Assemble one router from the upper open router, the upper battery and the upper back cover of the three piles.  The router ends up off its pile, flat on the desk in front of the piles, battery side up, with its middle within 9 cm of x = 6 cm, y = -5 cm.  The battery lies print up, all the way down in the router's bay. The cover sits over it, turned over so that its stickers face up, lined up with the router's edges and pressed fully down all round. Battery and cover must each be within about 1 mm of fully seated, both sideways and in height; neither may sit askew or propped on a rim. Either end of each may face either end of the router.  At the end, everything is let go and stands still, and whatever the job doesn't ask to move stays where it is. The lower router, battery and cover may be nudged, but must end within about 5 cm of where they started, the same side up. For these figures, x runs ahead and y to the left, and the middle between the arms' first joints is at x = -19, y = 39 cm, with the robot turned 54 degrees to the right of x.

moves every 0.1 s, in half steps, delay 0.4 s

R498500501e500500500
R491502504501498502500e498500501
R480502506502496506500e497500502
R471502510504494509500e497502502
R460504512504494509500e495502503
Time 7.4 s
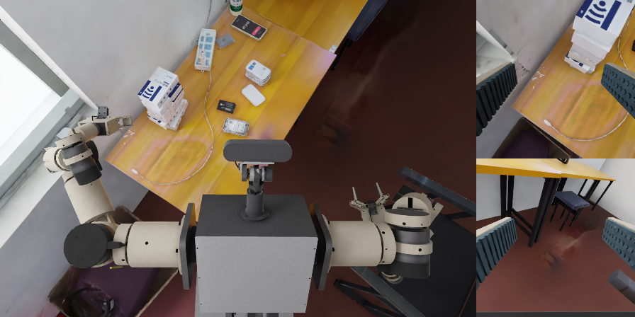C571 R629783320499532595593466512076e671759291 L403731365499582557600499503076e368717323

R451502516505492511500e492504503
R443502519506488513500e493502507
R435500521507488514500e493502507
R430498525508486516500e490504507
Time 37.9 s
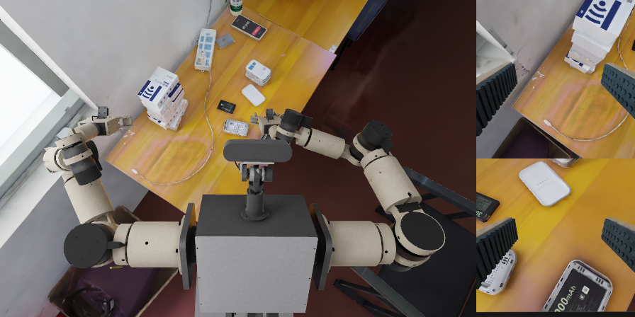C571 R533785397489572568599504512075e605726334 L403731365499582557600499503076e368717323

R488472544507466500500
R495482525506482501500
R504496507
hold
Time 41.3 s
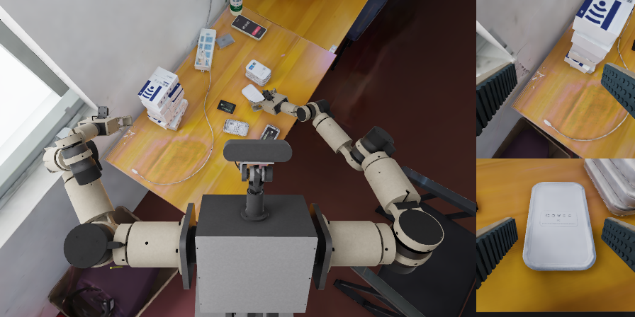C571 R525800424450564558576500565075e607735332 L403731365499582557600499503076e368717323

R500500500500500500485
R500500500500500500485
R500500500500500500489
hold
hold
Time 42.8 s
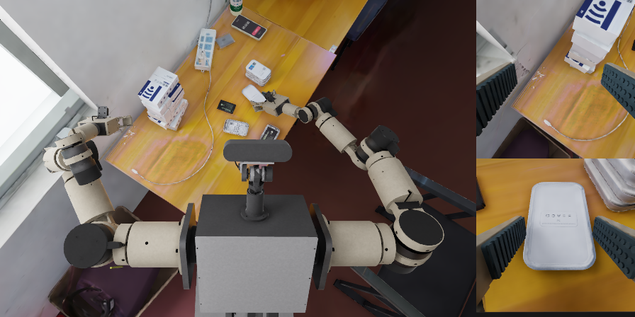C571 R527799422450564558576500565063e613735333 L403731365499582557600499503076e368717323

R504506499
R500508500
R500508500
R500506500
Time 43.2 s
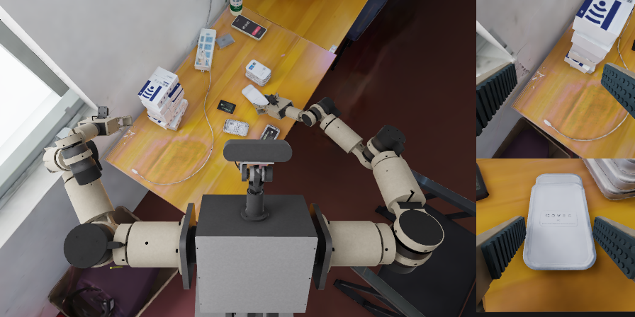C571 R529799419450564558576500565063e618735333 L403731365499582557600499503076e368717323

hold
R500490500
R500480500
R494454509
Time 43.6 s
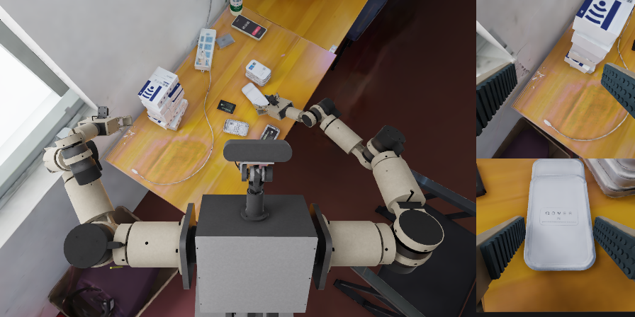C571 R530800419450564558576500565063e618735333 L403731365499582557600499503076e368717323

R488432515
R492458510
R497490502
hold
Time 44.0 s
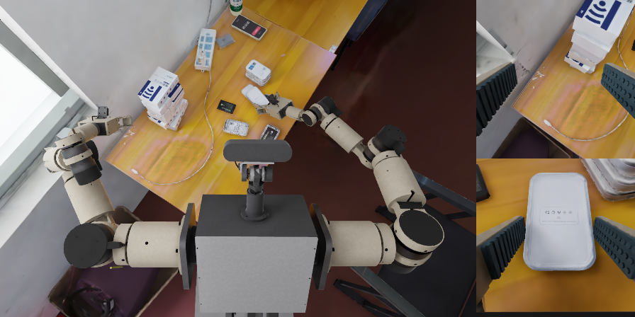C571 R529797419450564558576500565063e619734333 L403731365499582557600499503076e368717323

hold
hold
hold
R496500498495502503500e497502499
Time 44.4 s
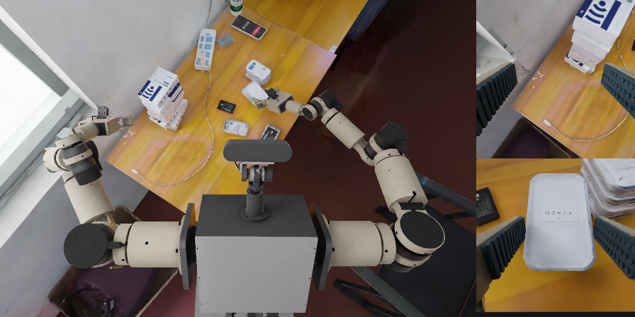C571 R528790421450564558576500565063e618730334 L403731365499582557600499503076e368717323

R486502490484510515500e493508497
R473502477469520530500e492516496
R462502468454528543500e486524493
R450498461442534553500e482528491
R444490455430538561500e478532488
R440480453420540565500e476534485
R442468457416540565500e476534485
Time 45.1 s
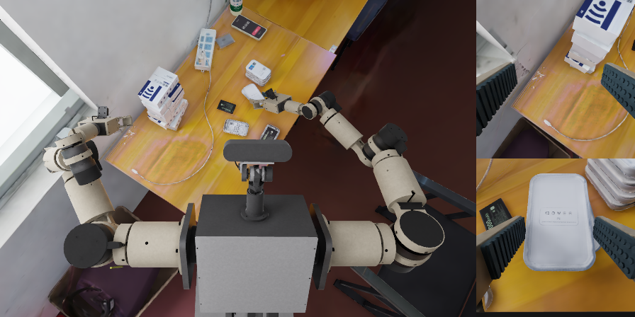C571 R524790417445565552580525554063e616732334 L403731365499582557600499503076e368717323

R449456462413540567500e477534484
R459446470413536567500e479534483
R471442481416530565500e479532483
R483442492423526561500e480526484
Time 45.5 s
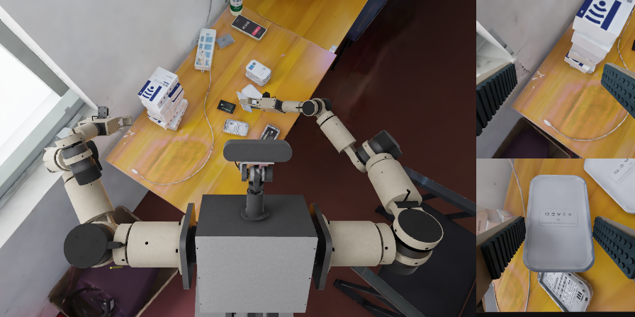C571 R511787407428560535564577500063e611739331 L403731365499582557600499503076e368717323

R493444500430520554500e483522485
R503454505445514544500e485516488
R506464506460512534500e493516490
R505484504478506517500e496510493
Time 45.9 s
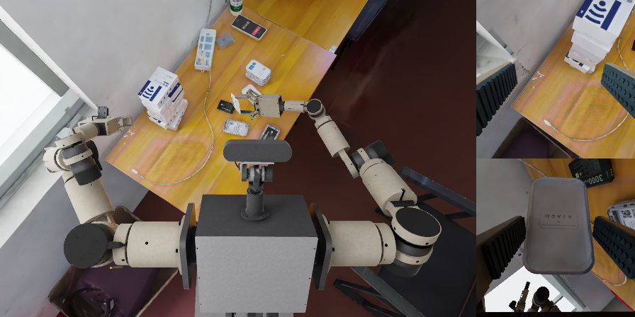C571 R503774401410536523514575435063e607746327 L403731365499582557600499503076e368717323

R501496502492502506500e496500498
hold
hold
hold
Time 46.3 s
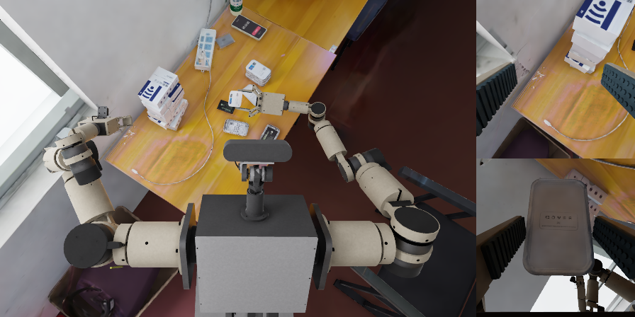C571 R503765402404517523487546412063e604750325 L403731365499582557600499503076e368717323

hold
L508502502499500498500e504498502
L534510508493498493500e512494507
L568520515487496484500e522490514
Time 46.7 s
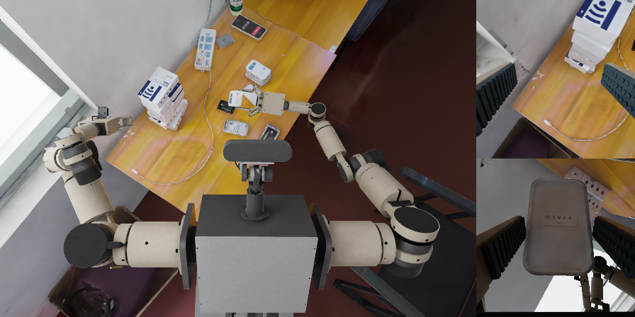C571 R503765402404516523486543411063e604750325 L403731365499582557600499503076e368717324

L594528519482492481500e533486521
L616538519476488478500e545480525
L633546520472482473500e554478527
L640552520470472472500e562476529
L646558521468464473500e571472527
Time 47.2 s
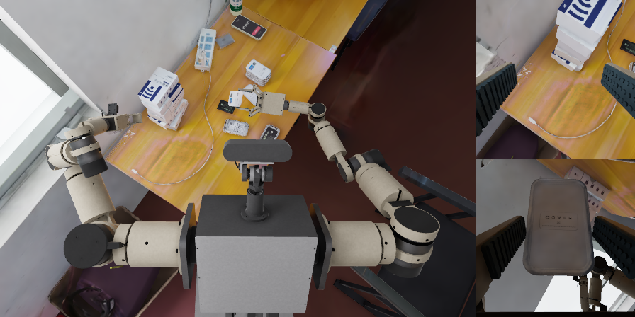C571 R503765402404516523486543411063e604750325 L414735367505586551599491506076e372715326

L642562526470458477500e576472524
L636564532473452477500e581472521
L626564541478446478500e580476516
L612558553484444479500e582478511
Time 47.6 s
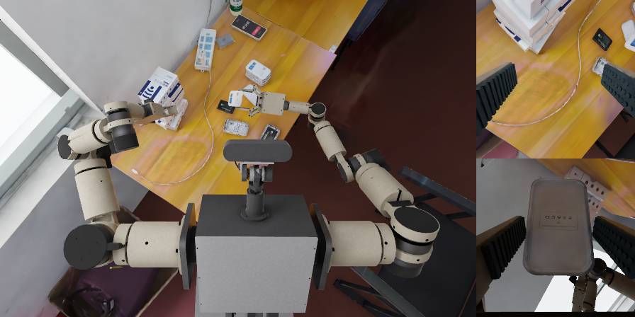C571 R503765402404516523486543411063e604750325 L444745372517593533592474528076e384711332

L592550564490444481500e577480504
L579540572497446481500e573482502
L562528572502452484500e565486497
L549516571504458485500e560488496
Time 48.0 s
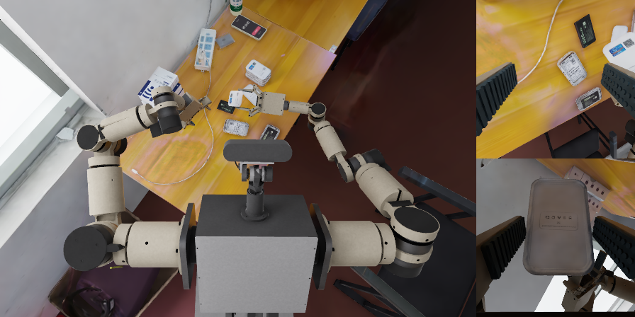C571 R503765402404516523486543411063e604750325 L474759381524594523568467566076e401705336

L538506561507468486500e544492495
L526500547507478488500e533494495
L512498526504486495500e519496497
L504498509e511498498
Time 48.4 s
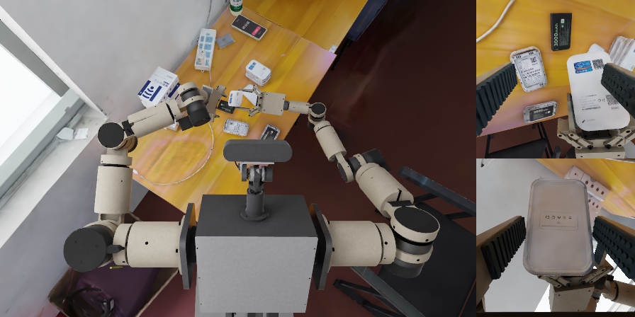C571 R503765402404516523486543411063e604750325 L491767396527591531531461587076e416701336

hold
hold
hold
hold
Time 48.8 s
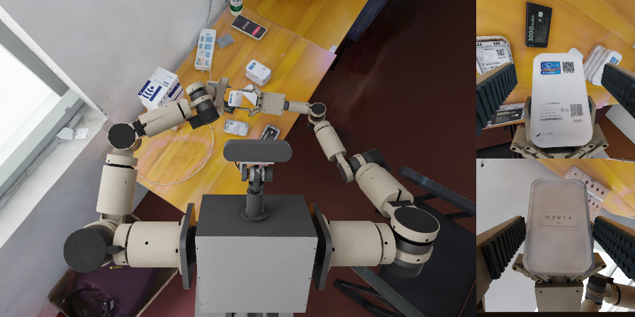C571 R503765402404516523486543411063e604750325 L496767405528588539515456588076e423700335

L506504501497500499500e512504499
L519510504496500501500e539510493
L533514502494500502500e557516489
L528512498e546512489
L513504498e515504497
hold
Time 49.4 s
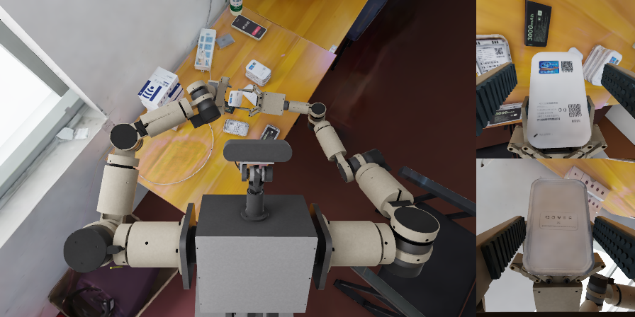C571 R503765402404516523486543411063e604750325 L497768405528588538515457589076e425701335

hold
hold
hold
L500500500499500498483
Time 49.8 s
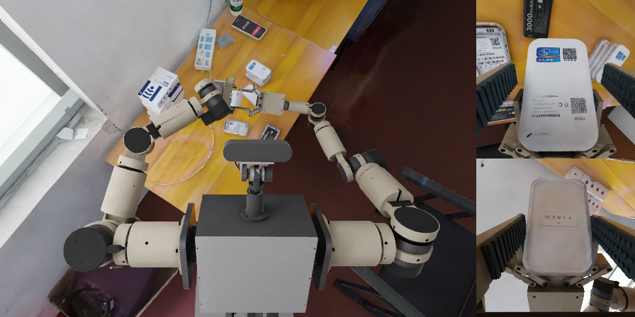C571 R503765402404516523486543411063e604750325 L501769405527589536515459590076e433703333

L500500500499500498483
L500500500500500500488
hold
hold
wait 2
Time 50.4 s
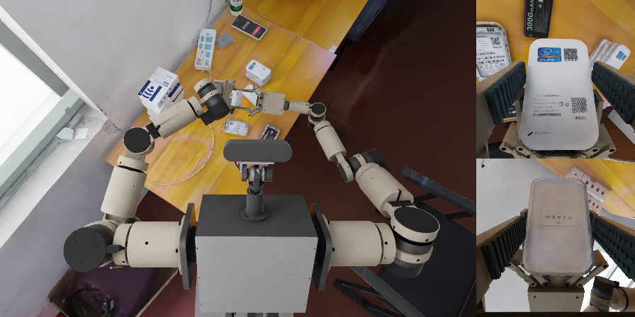C571 R503765402404516523486543411063e604750325 L501769405528589536515459590062e433703333

hold
hold
hold
R500500500500500500513
R500500500500500500513
R500500500500500500510
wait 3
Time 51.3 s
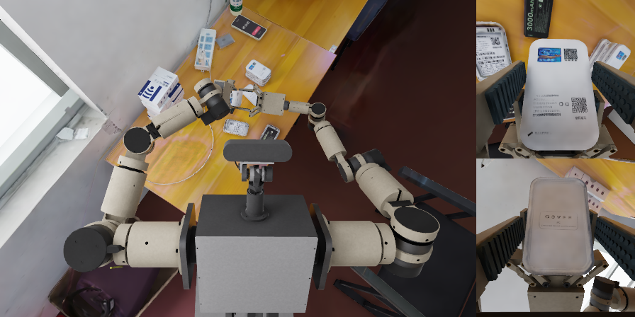C571 R503765402404516523486543411069e604750325 L501769405528589536515459590062e433703333

hold
R514488493
R529476486
R519488492
R504500499
hold
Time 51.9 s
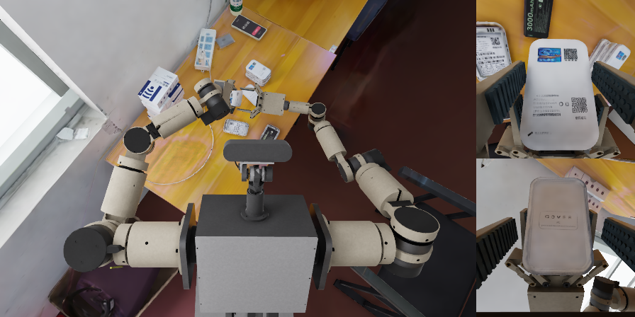C571 R504764402404516523486543411075e604750325 L501769405528589536515459590062e433703333

hold
hold
hold
R503500501503500498500e503500501
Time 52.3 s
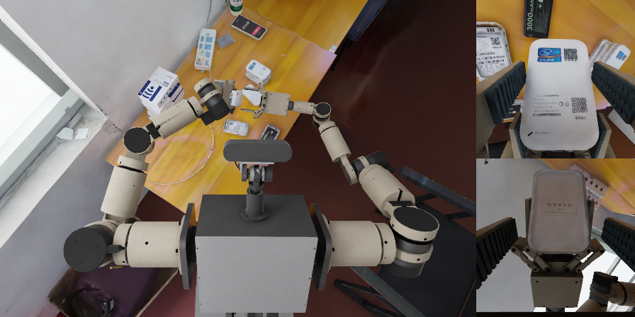C571 R507761401404516523486543411075e609753324 L501769405528589536515459590062e433703333

R508502502513498494500e508500502
R517506503526496488500e518498502
R525510505536496481500e531500503
R531512503546494475500e539498505
R537514502554490469500e547496505
R543518500562488466500e553494504
R548520497567484463500e560494501
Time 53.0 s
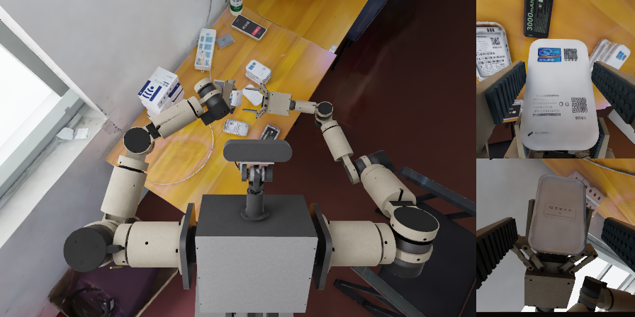C571 R509763401405519523491556418075e612753324 L501769405528589536515459590062e433703333

R551524490569480459500e563490501
R552526485569478459500e567486499
R555532478569472456500e572482496
R558536471570468454500e570480494
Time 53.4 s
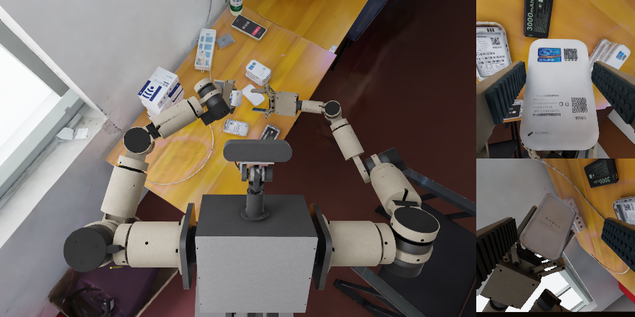C571 R518766401409531527514585450075e622752325 L501769405528589536515459590062e433703333

R558536464567468456500e572480489
R558538457563464458500e572476486
R557540452559462459500e568474484
R558542450556462461500e566472480
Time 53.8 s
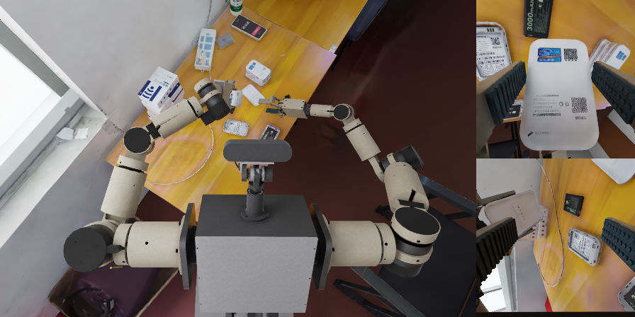C571 R529773397415544530548588505075e637749325 L501769405528589536515459590062e433703333

R556540446551462464500e563472480
R555538445543464467500e555474478
R549534444538466470500e551474479
R543530450532470476500e542476480
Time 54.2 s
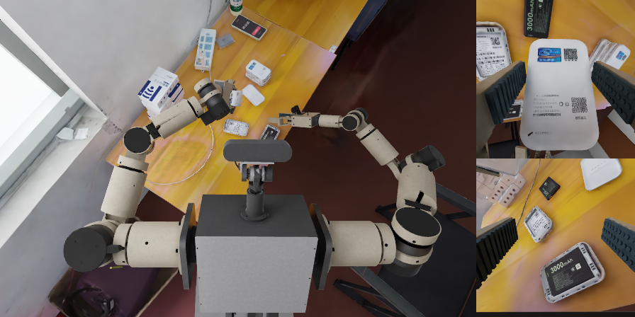C571 R542781387423556531562554557075e652744322 L501769405528589536515459590062e433703333

R537524454526472481500e536480481
R530518461518478483500e526484485
R520512472514486488500e519488490
R512508485508492494500e512492492
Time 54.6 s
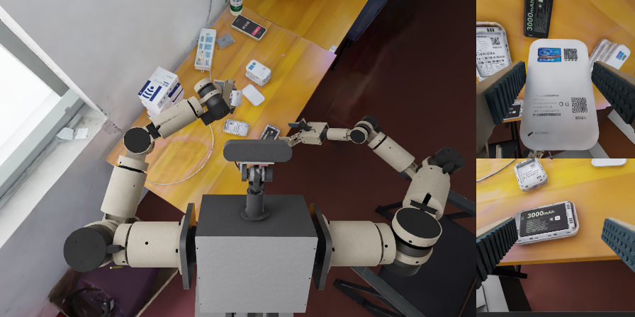C571 R553789376429563530551517584075e663738317 L501769405528589536515459590062e433703333

R504504492e505496497
hold
hold
hold
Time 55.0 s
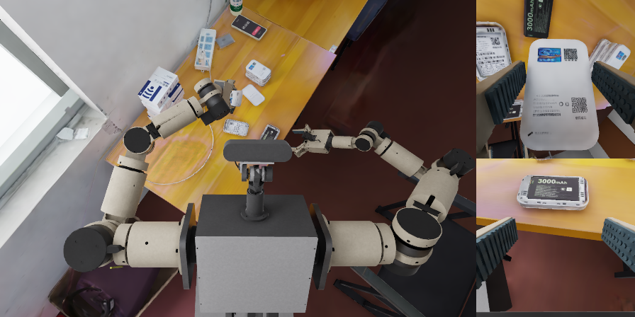C571 R559793369431567529540501592075e669735314 L501769405528589536515459590062e433703333

hold
L500506500502504503500e500502500
L500518500508514512500e506508498
L503532498514524522500e512518497
L508544494520536530500e518526495
L516552492524548537500e523532495
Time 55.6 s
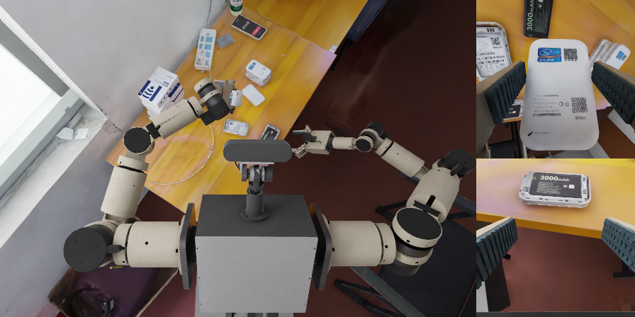C571 R559793368432567529539500592075e669735314 L501770405528589536516459590062e433703333

L526552488528556542500e526536492
L540550481531562544500e528540488
L557548470531568544500e529540486
L569544459531572544500e532540483
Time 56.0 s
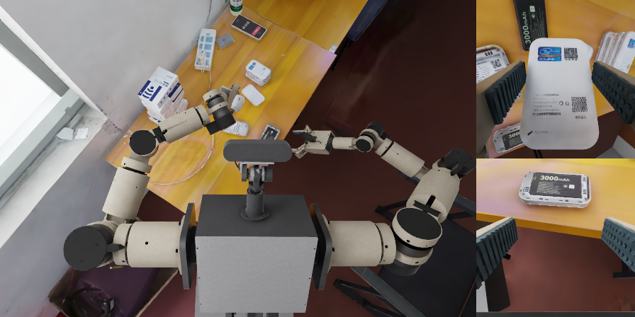C571 R559793368432567529539500592075e669735314 L502777405519588542543453577062e436707332

L582538450532572541500e531540482
L587532440531570537500e528538481
L587526433529566533500e524534482
L583520430525560527500e521530481
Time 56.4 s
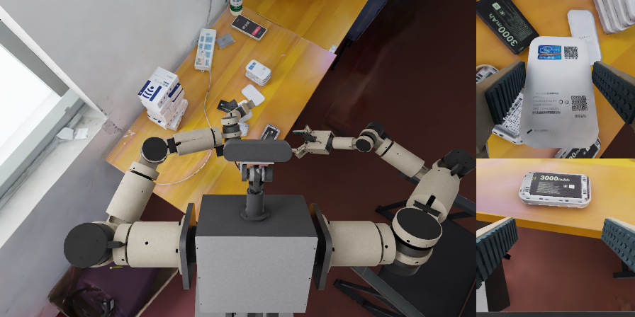C571 R559793368432567529539500592075e669735314 L512787400515582556587462532062e442716330

L571514436520548520500e514524486
L551510450516534513500e514516488
L530506468509520506500e506508494
L509504489502508503500e502504499
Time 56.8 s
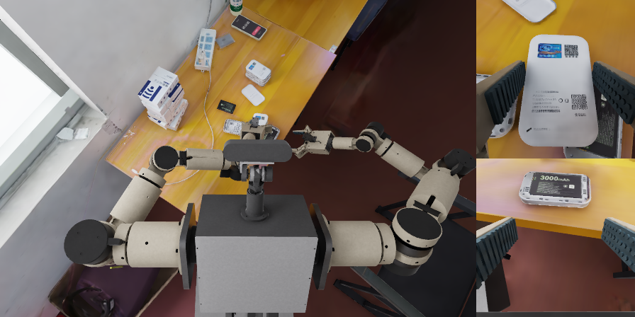C571 R559793368432567529539500592075e669735314 L531793388525572564596488476063e448723326

hold
hold
hold
hold
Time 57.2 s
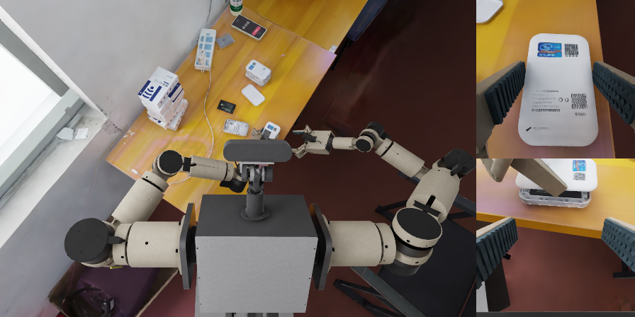C571 R559793368432567529539500592075e669735314 L540795379534569564589499454063e451726324

L502506499e502506496
L502518499496496501500e508514490
L499520498494496502500e509514489
L499508498e502506496
hold
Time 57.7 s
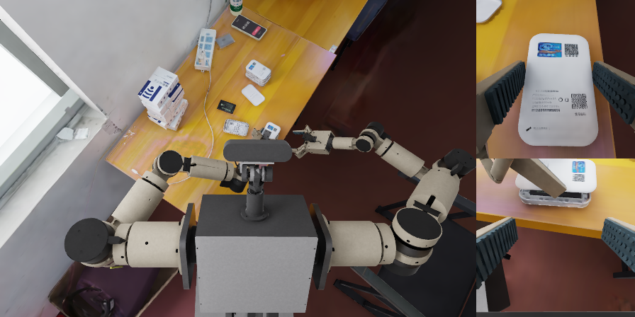C571 R559793368432567529539500592075e669735314 L540795379534569564589500454063e451727323

hold
hold
hold
L500502500
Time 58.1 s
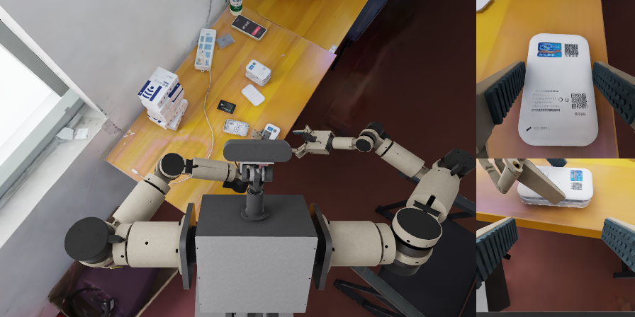C571 R559793368432567529539500592075e669735314 L540798378532571563589499455063e452729322

L500504500
L500504500
L500504500
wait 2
L500500500499500498507
L500500500499500498507
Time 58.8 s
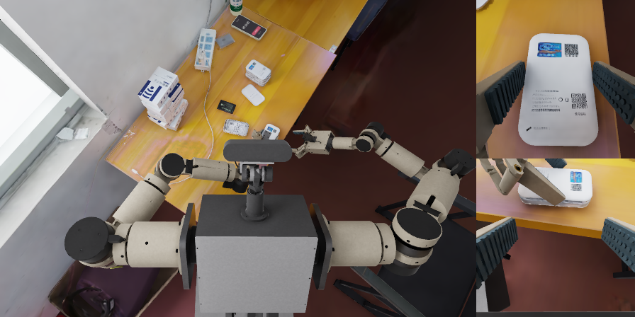C571 R559793368432567529539500592075e669735314 L540798378532571563589499455063e452729322

L500500500500498500506
hold
hold
hold
hold
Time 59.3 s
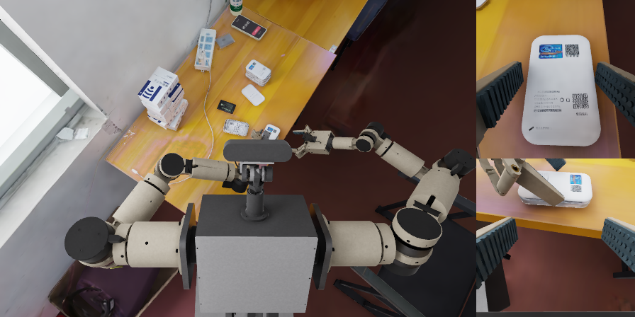C571 R559793368432567529539500592075e669735314 L540799379532571563589499455068e452729322

L497484495
L493466490
L497474495502500499460
L500490500502500499460
L500496500500500500467
L501498502500500500486
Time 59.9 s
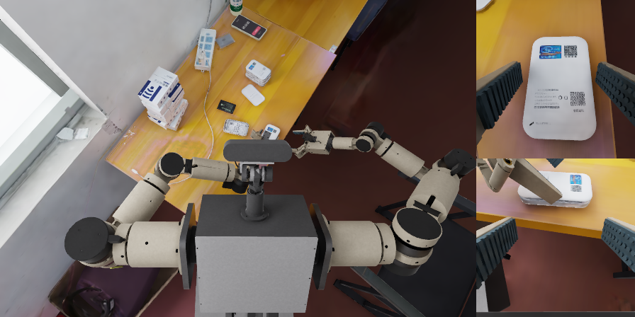C571 R559793368432567529539500592075e669735314 L540796378532571563590498456069e452728322

hold
hold
hold
L500504500
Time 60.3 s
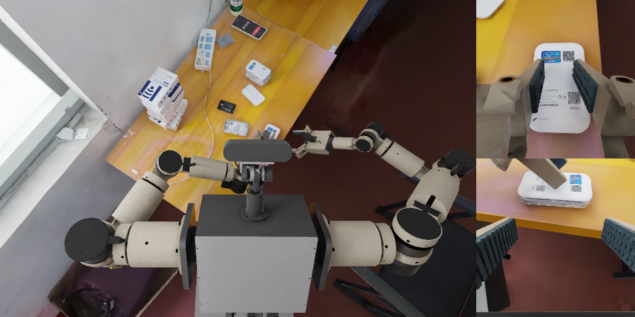C571 R559793368432567529539500592075e669735314 L540794377533570563590498456028e451727323

L500510500
L500510500
L500506500
L500504500
L499504498
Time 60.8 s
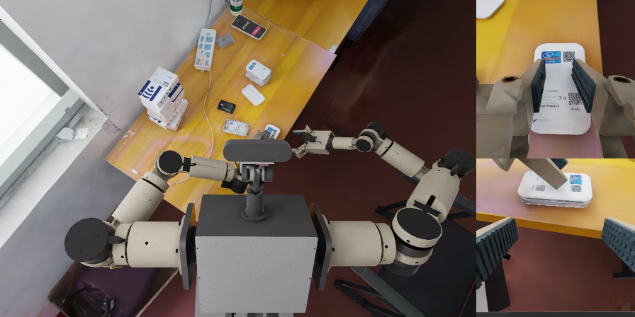C571 R559793368432567529539500592075e669735314 L540794377533570563590498456027e451727323

L499506498
L500506500
hold
hold
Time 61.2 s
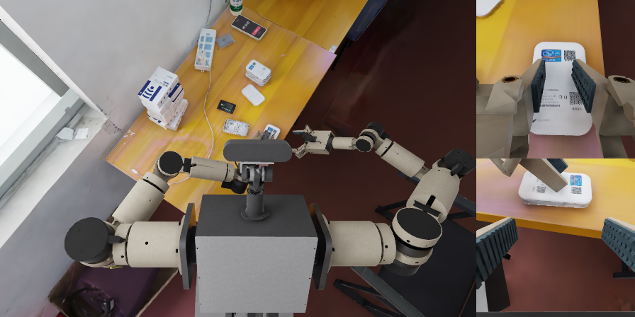C571 R559793368432567529539500592075e669735314 L540795377533570563590498456027e451728323

L500500500
hold
L498492497
L497482495
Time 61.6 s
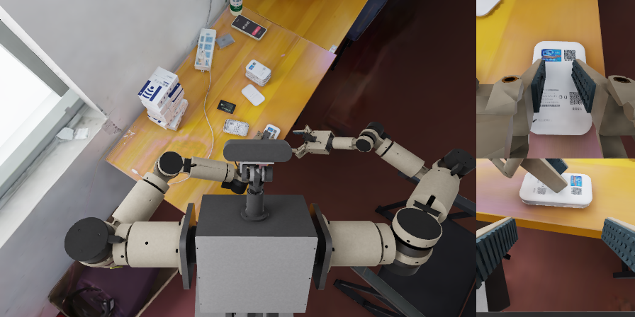C571 R559793368432567529539500592075e669735314 L540796378533570564590499455027e451728323

L498488497
L500496500
hold
hold
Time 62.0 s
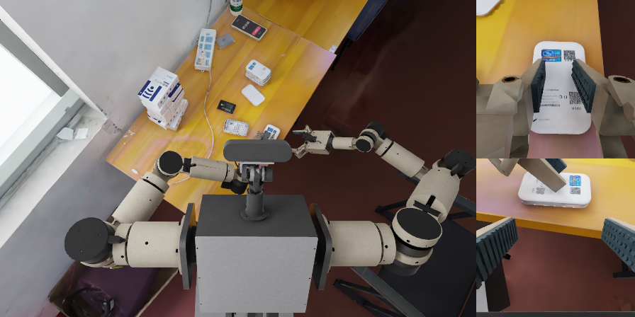C571 R559793368432567529539500592075e669735314 L540794377533570563590498456027e451727323

L499502503
L501504504
L494478487501502502540
L487452473500502500540
L484444472500500500537
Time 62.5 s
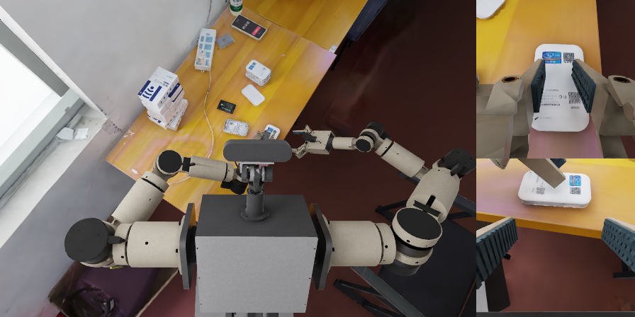C571 R559793368432567529539500592075e669735314 L539793377533570563590498456027e450726324

L484444472500500500518
L492468484500500500507
L498492497
hold
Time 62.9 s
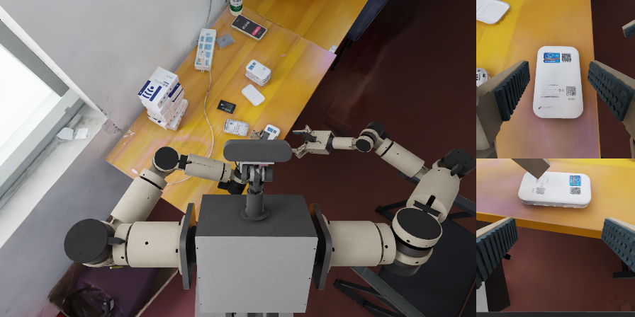C571 R559793368432567529539500592075e669735314 L538787373533570563589499455063e448724326

hold
hold
hold
hold
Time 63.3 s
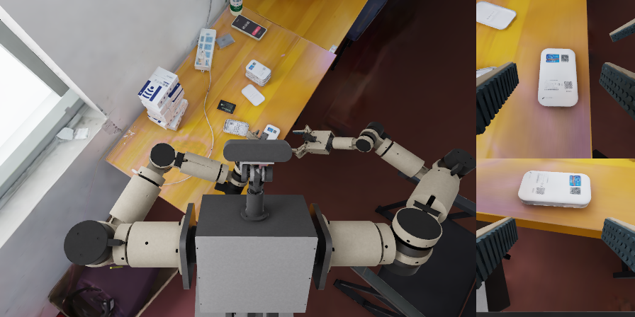C571 R559793368432567529539500592075e669735314 L536782370532570563589499455074e447720327

hold
hold
hold
hold
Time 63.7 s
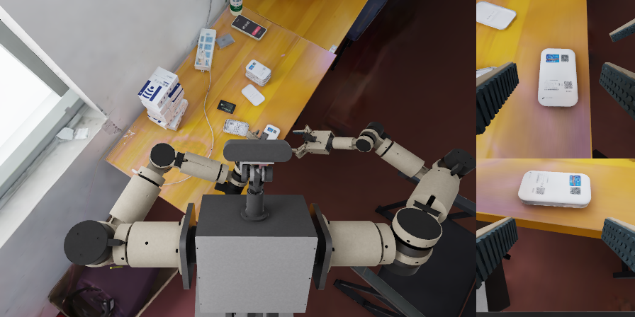C571 R559793368432567529539500592075e669735314 L536782370532570563589499455074e447720327

hold
hold
hold
hold
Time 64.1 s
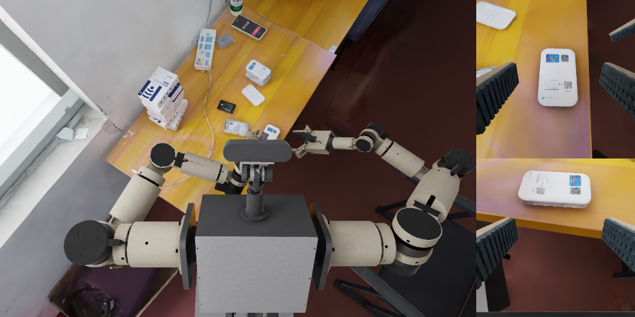C571 R559793368432567529539500592075e669735314 L536782370532570563589499455074e447720327

done
